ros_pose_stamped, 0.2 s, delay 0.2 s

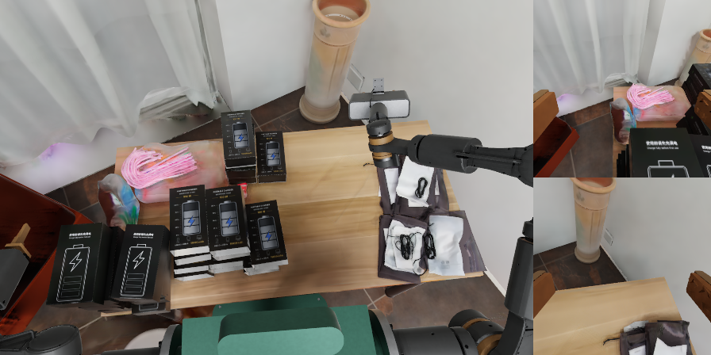R 649 -337 363, 76 -31 -57, -20 -95 26, 72. L 259 497 522, 92 -1 -40, -1 -100 1, 72. Camera 24 15 1162, 44 -2 -90, -7 -100 -1
right_pose: {position: {x: 0.6491, y: -0.3367, z: 0.3631}, orientation: {x: 0.886, y: -0.032, z: 0.434, w: 0.161}}
right_gripper: {position: 0.0720}
left_pose: {position: {x: 0.2585, y: 0.4968, z: 0.5223}, orientation: {x: 0.837, y: 0.001, z: 0.547, w: 0.008}}
left_gripper: {position: 0.0720}

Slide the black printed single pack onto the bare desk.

right_pose: {position: {x: 0.6544, y: -0.3298, z: 0.3574}, orientation: {x: 0.884, y: -0.023, z: 0.437, w: 0.164}}
